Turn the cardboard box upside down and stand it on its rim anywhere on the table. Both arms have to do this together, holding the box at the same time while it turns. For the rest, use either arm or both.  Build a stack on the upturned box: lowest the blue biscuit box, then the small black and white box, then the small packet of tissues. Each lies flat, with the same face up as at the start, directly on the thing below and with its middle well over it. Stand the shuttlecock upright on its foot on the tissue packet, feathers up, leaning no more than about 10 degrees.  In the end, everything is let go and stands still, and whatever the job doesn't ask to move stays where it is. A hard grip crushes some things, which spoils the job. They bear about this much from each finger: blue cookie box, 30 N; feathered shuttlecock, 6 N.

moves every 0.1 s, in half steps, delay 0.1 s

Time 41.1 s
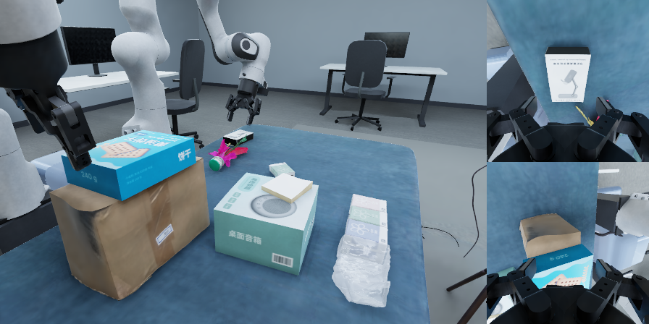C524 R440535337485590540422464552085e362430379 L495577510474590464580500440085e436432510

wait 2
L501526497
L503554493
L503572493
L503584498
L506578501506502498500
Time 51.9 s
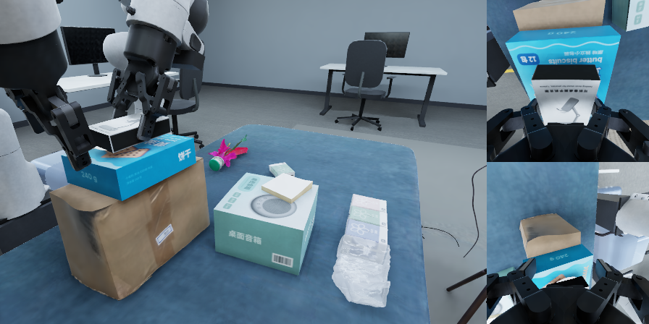C524 R440535337485590540422464552085e362430379 L453538358474590465581501442065e428434480

L501522504
L499520506
L499518506
L499516506499506498521
L500516507499506498521
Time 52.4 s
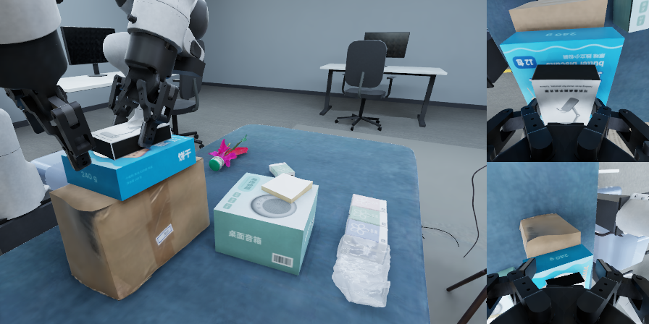C524 R440535337485590540422464552085e362430379 L453540358474590464582501442065e429434479

L498516508499506498521
L498516508499506498514
L498514508499504498505
L499512506
L499506503
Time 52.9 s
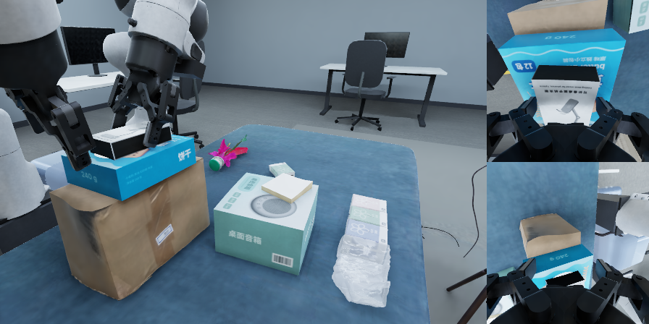C524 R440535337485590540422464552085e362430379 L453542358474590465581500441085e429434479

hold
hold
hold
hold
hold
L498464501
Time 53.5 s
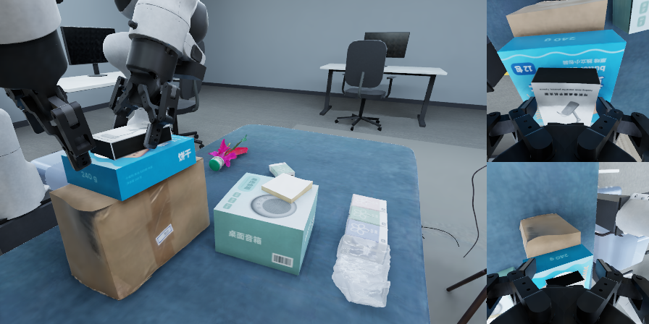C524 R440535337485590540422464552085e362430379 L453542359474590465580500440085e429434479

L498428501
L516416520500496500500
L536414543501492502500
L547428560504490502500
L557456575504484502500
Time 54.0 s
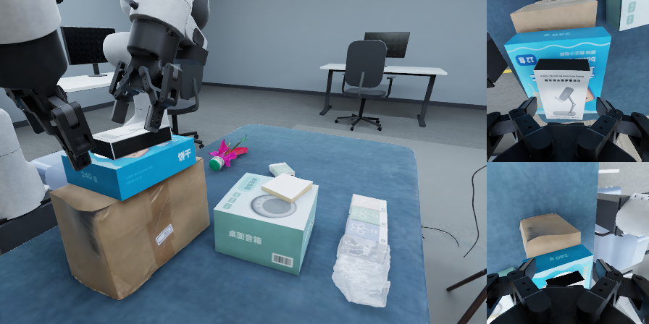C524 R440535337485590540422464552085e362430379 L456534359475589462581498442085e427433482

L560482583504482502500
L559498588504480502500
L544502574504486502500
L546502573503484501500
L548500571503482501500
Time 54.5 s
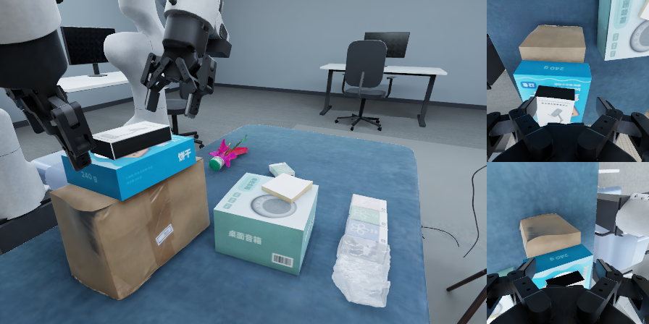C524 R440535337485590540422464552085e362430379 L468533371478589461587500451085e424431488

L557502578502480499500
L548498564501484497500
L549500566501484497500
L553502568499482498500
L559504574499480498500
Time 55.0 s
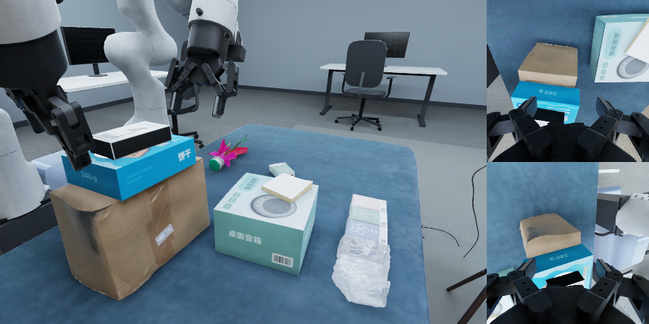C524 R440535337485590540422464552085e362430379 L478536381482590460592501460085e423430491

L548500564499482498500
L549500566501482497500
L551500565501482497500
L557502570499480498500
L547498560499484498500
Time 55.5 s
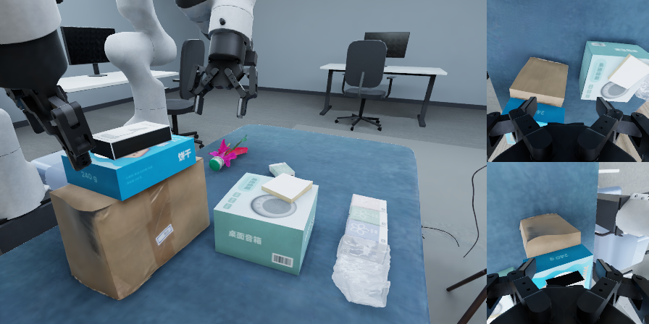C524 R440535337485590540422464552085e362430379 L488539392487590458596500471085e422430493

L549500563499482498500
L552500564499482498500
L558502569499480498500
L546500558500484500500
L547500560500482500500
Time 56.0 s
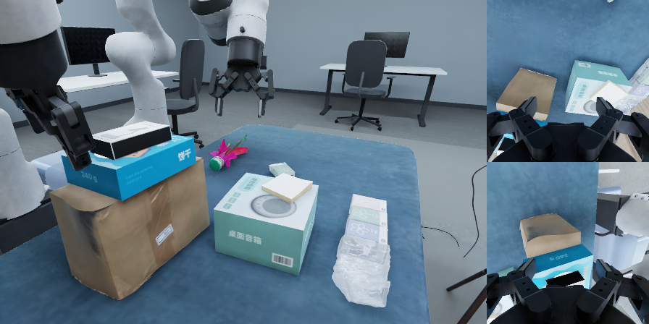C524 R440535337485590540422464552085e362430379 L499543403492590457599500483085e423430494

L552502559500482500500
L559506566499480498500
L548504554499484498500
L551506555500484500500
L554510555500482500500
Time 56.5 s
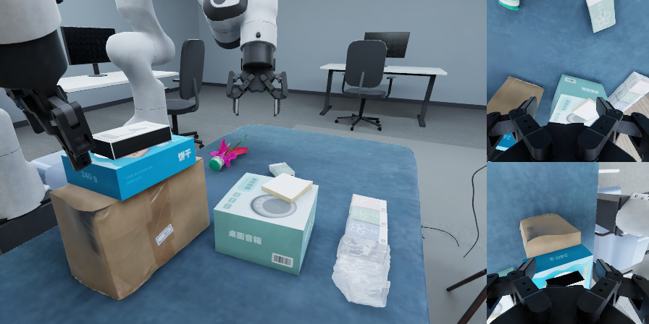C524 R440535337485590540422464552085e362430379 L508545413497590456600500493085e425430496

L563514561500480500500
L553512551498482501500
L555522550498482501500
L557530549498482501500
L560540554500480500500
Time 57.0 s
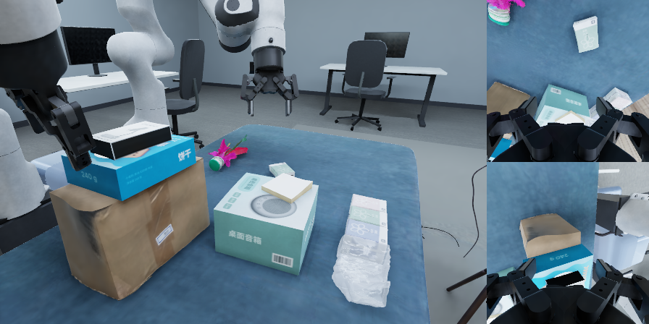C524 R440535337485590540422464552085e362430379 L518548425503590456600499506085e428430496

L549534542500484500500
L541548533500484500500
L537560523498484501500
L535572520498482501500
L528564517498486501500
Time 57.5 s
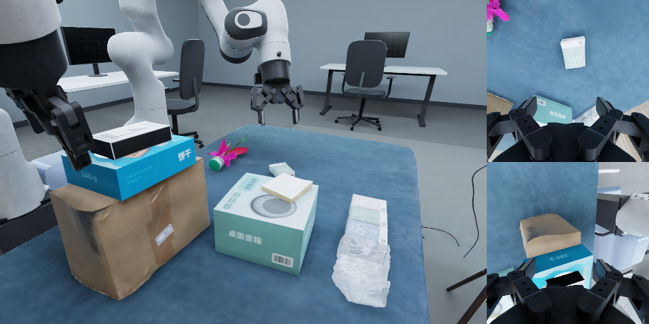C524 R440535337485590540422464552085e362430379 L525556432508590457599499516085e434432494

L524560511500486500500
L521550503500488500500
L518542495498488501500
L516534487497490499500
L516528484497492499500
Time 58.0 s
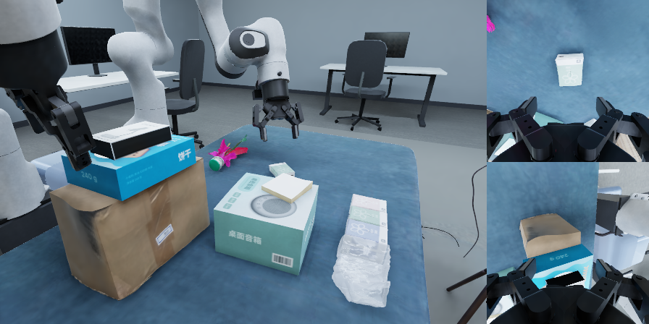C524 R440535337485590540422464552085e362430379 L527569437511590459597500526085e443435490

L516522484
L516516484
L518514483497496499500
L518512483
L518514483497494499500
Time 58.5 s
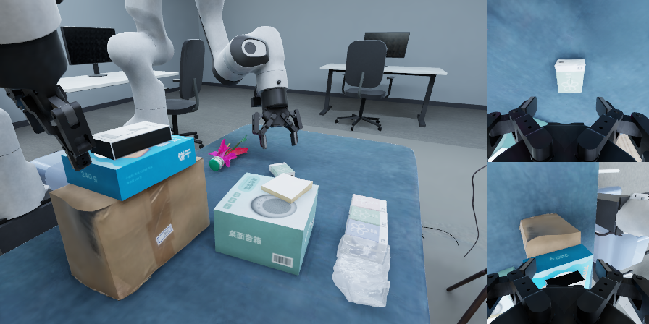C524 R440535337485590540422464552085e362430379 L527574437513590459596500529085e446437488

L516510484
L515504483
L515498483
L515494483
L516492484
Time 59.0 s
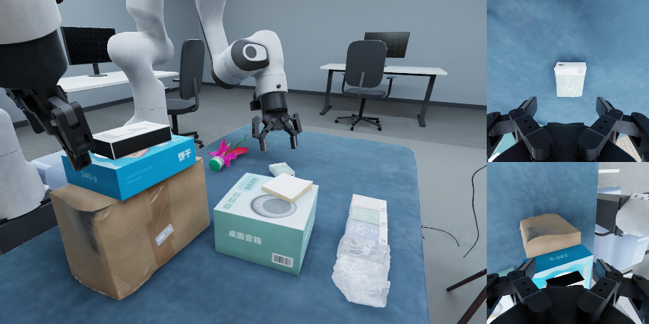C524 R440535337485590540422464552085e362430379 L527576437513591460595500531085e448438487

L516494484
L513494487
L508498490
L504500495
hold
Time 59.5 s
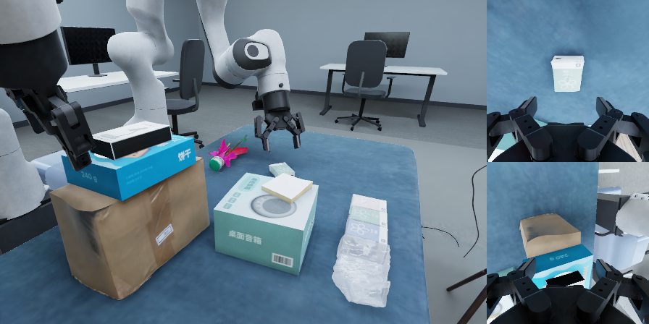C524 R440535337485590540422464552085e362430379 L529575435514590459595499531085e449438487

hold
hold
hold
hold
hold
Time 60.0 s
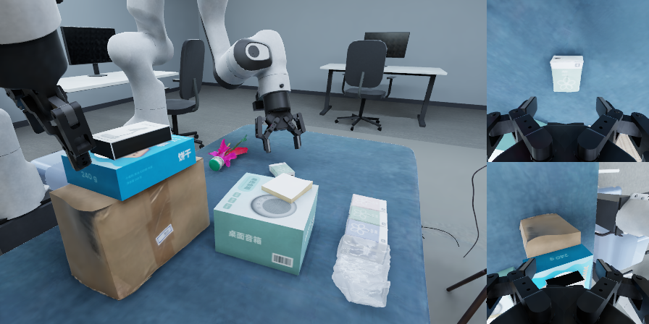C524 R440535337485590540422464552085e362430379 L529576435514590459595500532085e449438487

hold
L504528495
L509556492500502500500
L512574492
L516584494
L517578496
L516566499
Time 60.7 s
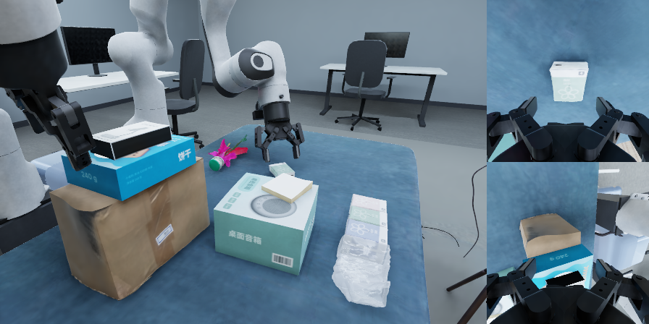C524 R440535337485590540422464552085e362430379 L529584433513590457595501531085e455442485

L516548499
L514534500
L513520501
L510510501
L508504502502502496460
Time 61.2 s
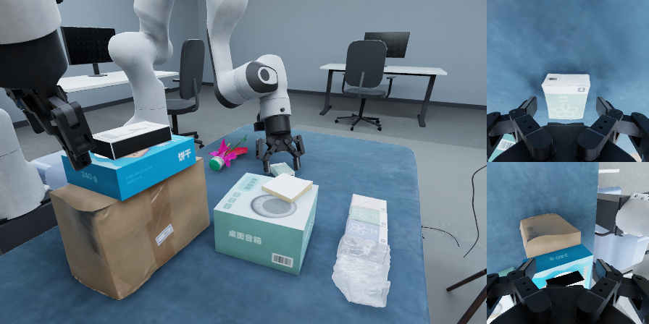C524 R440535337485590540422464552085e362430379 L530592433512590458595502531085e462447483

L507502503502502496460
L505502504502502496460
L505502504502502496460
L504502502502502499460
L504502502502500499460
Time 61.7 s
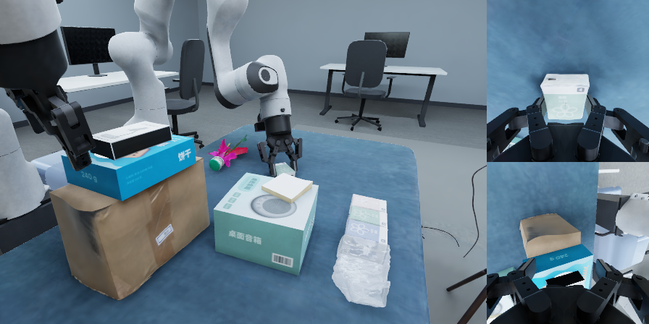C524 R440535337485590540422464552085e362430379 L531592433513590458595500530055e462448483

L501504502500500500460
L501504502500500500460
L501504502500500500460
L501504502
L501504502
L501504502
L501504502
L501456502500504500490
L501408502502508499490
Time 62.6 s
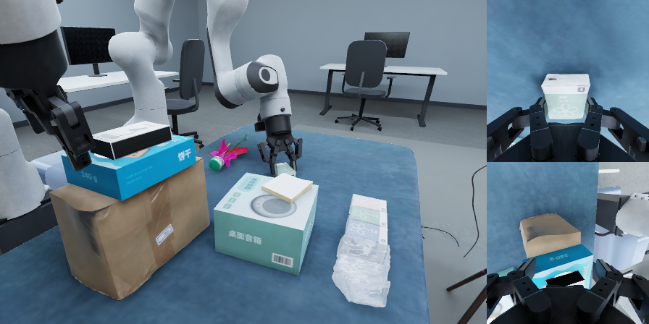C524 R440535337485590540422464552085e362430379 L531592433514590458595500530049e461447483

L498360501501514502490
L488322501499520503490
L472352504498514504490
L452350508499516506490
L439352510500520507490
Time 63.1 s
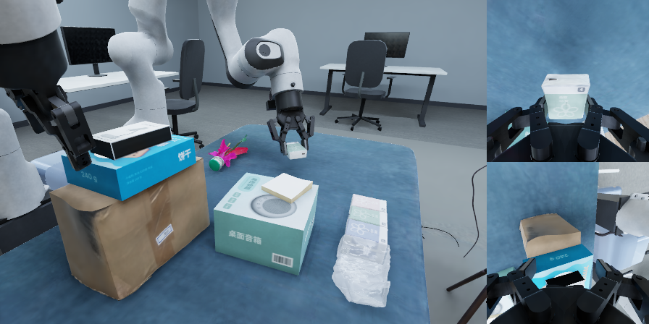C524 R440535337485590540422464552085e362430379 L537575432512589457598496521049e453440487

L412352501501524509490
L391350496503524508490
L399390500503516508490
L389424500503514508490
L382452500503514508490
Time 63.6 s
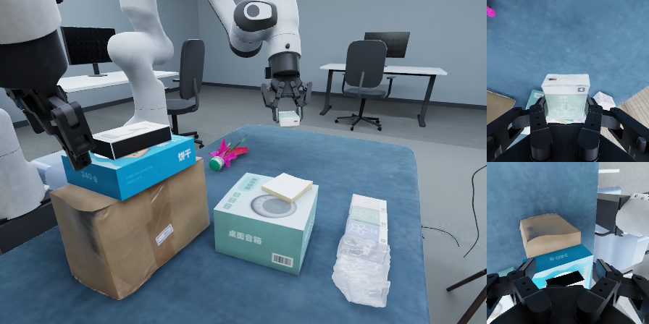C524 R440535337485590540422464552085e362430379 L530551429505589455600497506049e436432494

L374464498504514507490
L391470499504512507490
L389468492503512505490
L386468487503512505490
L380466482503514505490
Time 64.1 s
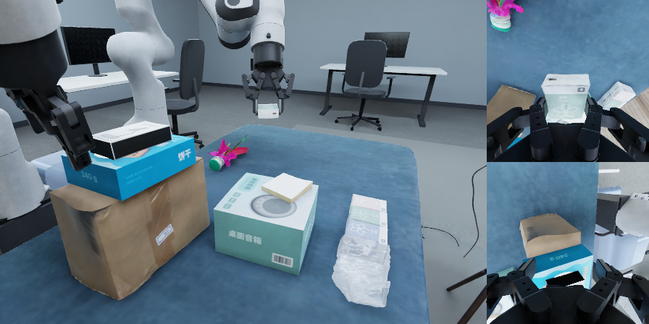C524 R440535337485590540422464552085e362430379 L515544425500589454600497495049e424430498

L395470486504510507490
L397470482506510506490
L396470478505512504490
L391470470505514504490
L405474480505510504490
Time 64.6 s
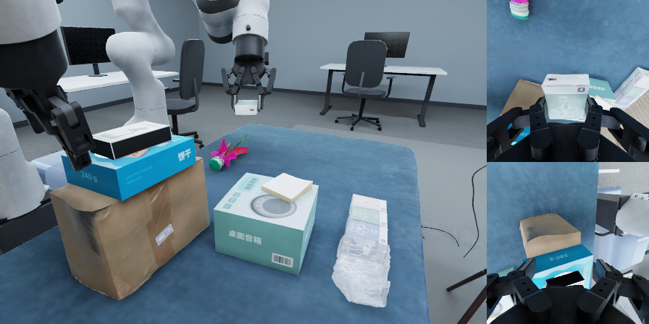C524 R440535337485590540422464552085e362430379 L503541418496589455599497487049e417429500

L407474476505510504490
L407472473504512507490
L403470466504514507490
L417474474506510506490
L418472468505510504490
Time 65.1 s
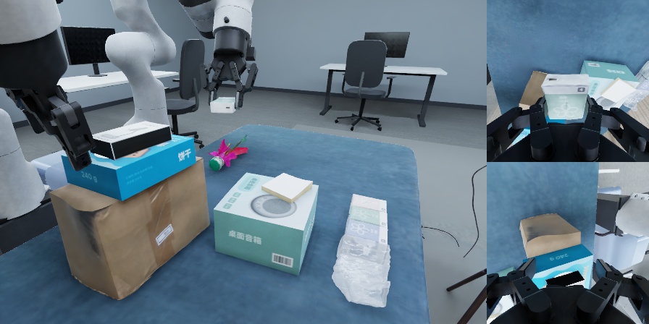C524 R440535337485590540422464552085e362430379 L488537408491589456597497476049e412429502

L416470465505512504490
L412468458505514504490
L424470469505510504490
L426470465505510504490
L427470462506510506490
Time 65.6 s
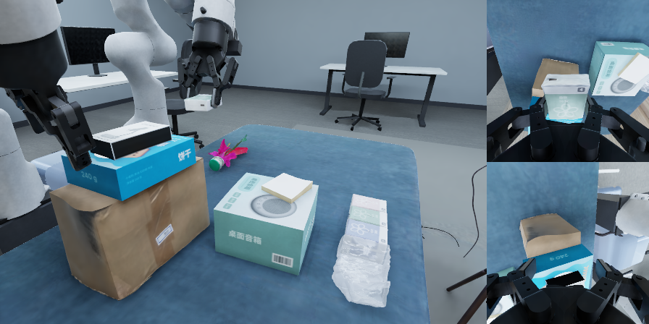C524 R440535337485590540422464552085e362430379 L477533398488589456594497467049e409429501

L422468456506512506490
L433474465506510506490
L439478459508512504490
L443482451508512504490
L441482441508514504490
